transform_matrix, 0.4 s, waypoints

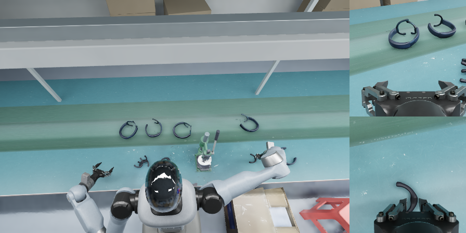R 330 -730 25, 22 -3 -98, -19 -98 -2, 25. L 302 461 111, 75 -29 -59, -37 -93 -2, 103. Camera -99 -34 1360, 55 -2 -84, -4 -100 0
right matrix: 0.957 -0.191 0.217 0.330 -0.190 -0.981 -0.026 -0.730 0.218 -0.017 -0.976 0.025; gripper: 0.025
left matrix: 0.542 -0.369 0.755 0.302 -0.231 -0.929 -0.289 0.461 0.808 -0.018 -0.589 0.111; gripper: 0.103

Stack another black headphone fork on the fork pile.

right matrix: 0.958 -0.188 0.218 0.331 -0.186 -0.982 -0.029 -0.730 0.220 -0.013 -0.975 0.016; gripper: 0.022
